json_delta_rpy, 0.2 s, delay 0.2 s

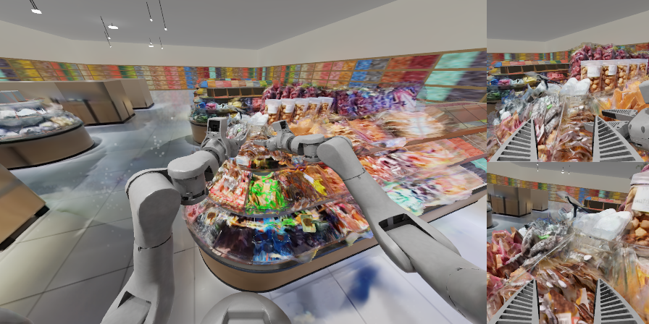R 755 -85 1243, 87 39 -30, 43 -89 12, 78. L 590 56 1337, 97 -23 -10, -23 -97 0, 78. Base. Camera 53 25 1551, 84 -1 -55, -1 -100 1

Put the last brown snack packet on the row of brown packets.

{"right": {"position": {"x": -33.3, "y": -15.0, "z": 19.4}, "rotation": {"roll": 2.2, "pitch": 0.2, "yaw": -0.2}, "grip": 0.66}, "left": {"grip": 0.66}}
